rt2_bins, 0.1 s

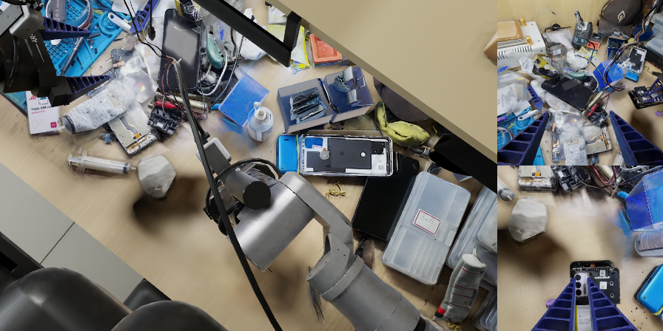R 281 122 48, 8 45 -89, 97 -23 -3, 17. L 296 390 211, 73 -43 -54, -44 -89 11, 83. Camera 191 9 987, 14 11 -98, 61 -79 0

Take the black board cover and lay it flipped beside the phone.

0 127 127 131 131 129 127 227 125 125 129 126 129 126 52
